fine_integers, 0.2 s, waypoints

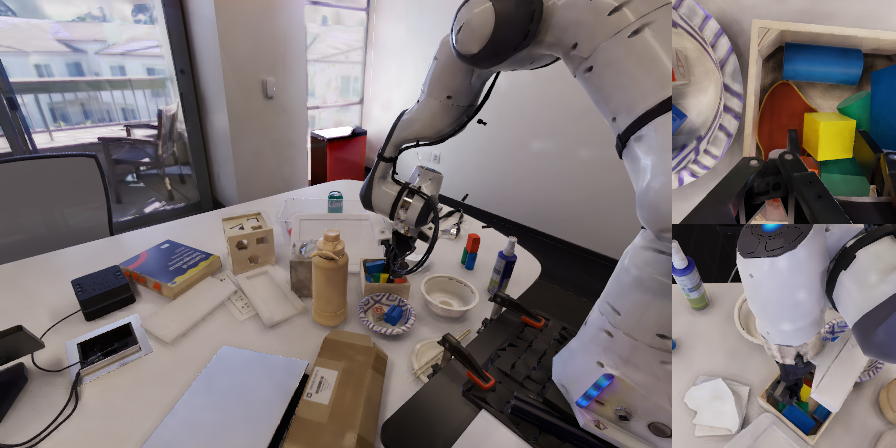R 517 -119 48, 15 16 -98, 81 -58 3, 44. Camera 38 530 647, 65 -59 -48, -66 -75 2
51743,-11906,4817,-27130,-14016,-3124,4434

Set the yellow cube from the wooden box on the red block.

51890,-12010,4527,-27137,-14017,-3135,4411
